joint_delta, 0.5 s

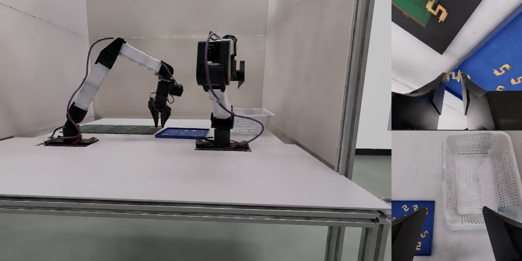R joints -11 34 47 -38 -6 -2, 233 -332 236, 90 -7 -43, -8 -100 0, 94. L joints -61 120 96 -74 -17 -97, 193 -11 50, 18 26 -95, 58 -80 -11, 27. Camera -890 -273 226, 98 8 -18, 8 -100 0

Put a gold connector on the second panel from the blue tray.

R500500500500500500499 L609327305663498790493
